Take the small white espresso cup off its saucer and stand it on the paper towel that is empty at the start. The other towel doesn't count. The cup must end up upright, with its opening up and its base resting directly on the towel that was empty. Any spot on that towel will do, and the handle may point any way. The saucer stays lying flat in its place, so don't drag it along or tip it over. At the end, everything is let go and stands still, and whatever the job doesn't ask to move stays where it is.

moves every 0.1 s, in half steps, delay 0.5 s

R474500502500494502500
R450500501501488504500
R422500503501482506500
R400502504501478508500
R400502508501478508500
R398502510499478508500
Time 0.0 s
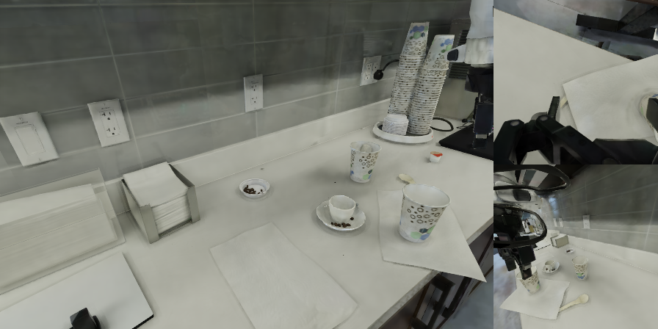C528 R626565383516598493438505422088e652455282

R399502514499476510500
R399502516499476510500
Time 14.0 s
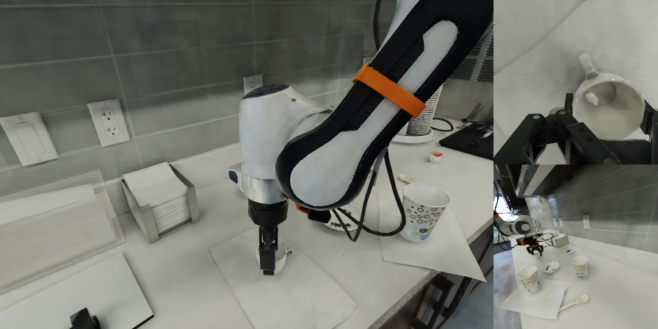C528 R506610346500600499489499401066e591469317

hold
hold
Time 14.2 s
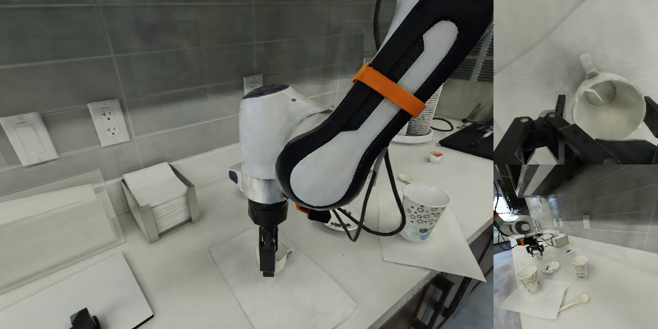C528 R506610346500600499489499401082e591469317

hold
hold
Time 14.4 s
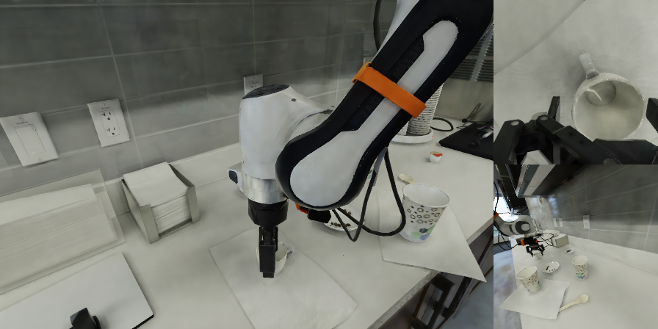C528 R506610346500600499489499401088e591469317

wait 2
R502468500
R502436500
R502388500
R508350497
R511374494
R513414492
R515460490
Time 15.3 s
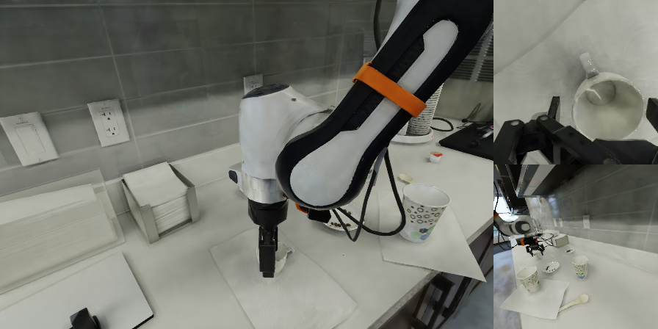C528 R506609346500600500489500401088e591468317

R515492490495500495500
R511502492497500494500
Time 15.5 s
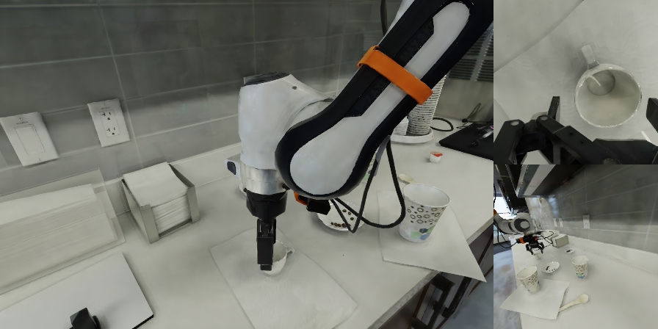C528 R505603347499600500489500401088e594466316

R506502497
hold
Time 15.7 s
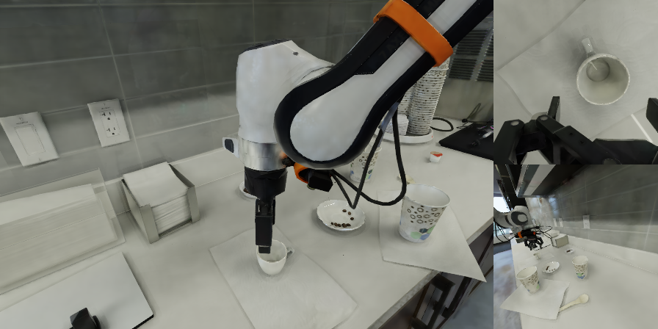C528 R504593347498600501489501401088e599463314

hold
R496498503
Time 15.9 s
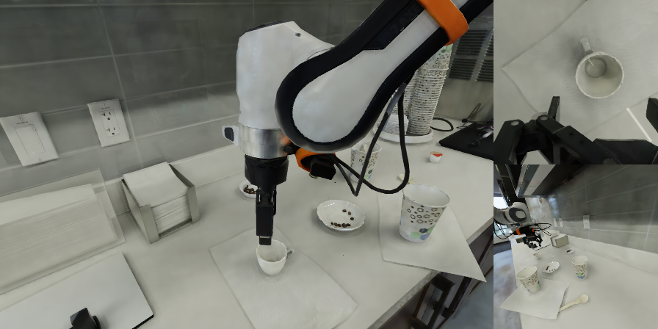C528 R505589347499600501489500401088e601461312

R496498503
R496498503
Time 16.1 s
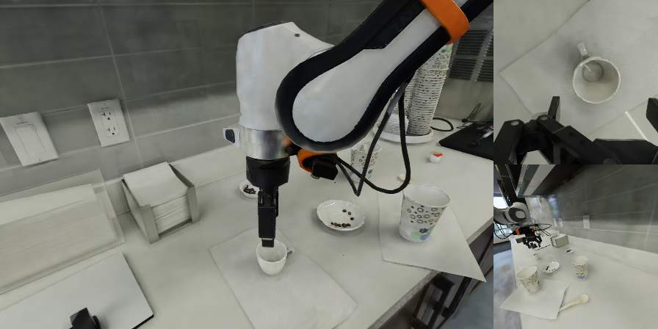C528 R506590346500600500489500401088e601461312

R496498503
R496498503
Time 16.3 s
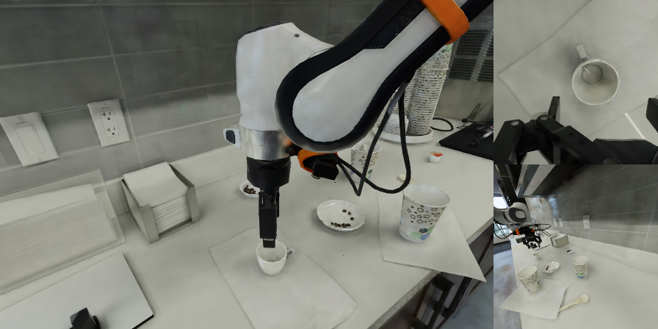C528 R507590346501600499489499401088e601461313

R496498503
hold
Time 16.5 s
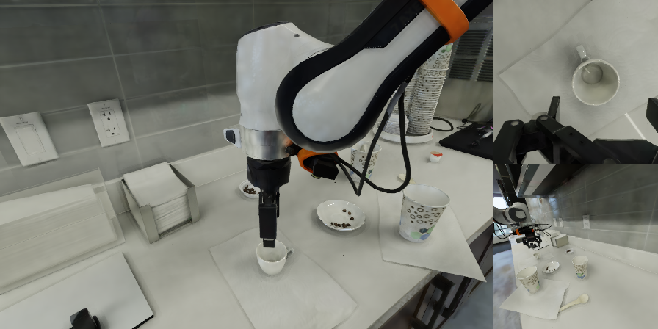C528 R506590346501600499489499401088e601461313

hold
hold
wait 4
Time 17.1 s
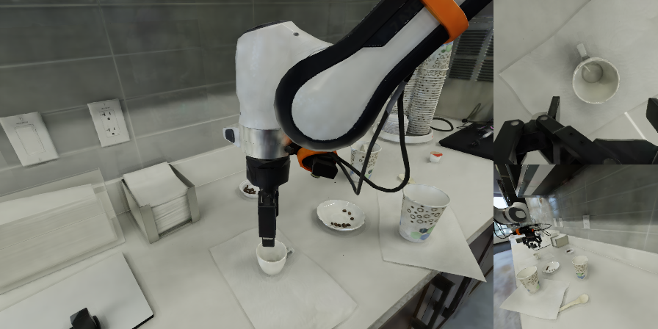C528 R506589346501600499489499401088e601461313

hold
hold
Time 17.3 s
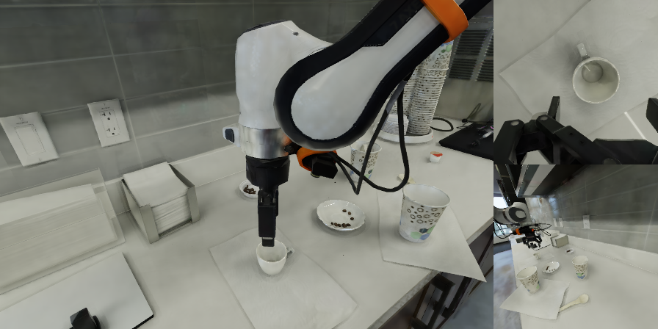C528 R506589346501600499489499401088e601461313

hold
hold
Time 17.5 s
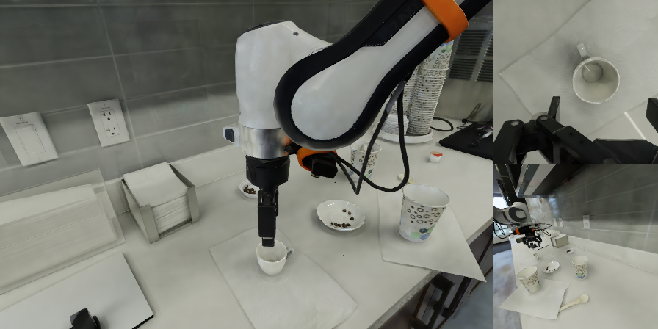C528 R506589346501600499489499401088e601461313

hold
hold
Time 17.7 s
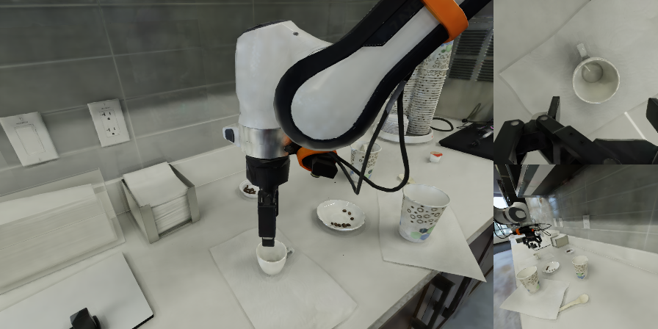C528 R506589346501600499489499401088e601461313

hold
hold
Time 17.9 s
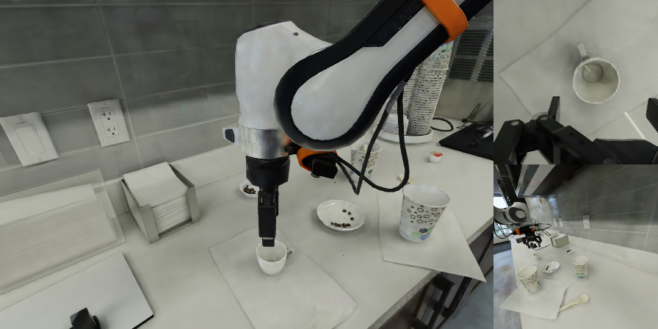C528 R506589346501600499489499401088e601461313

done
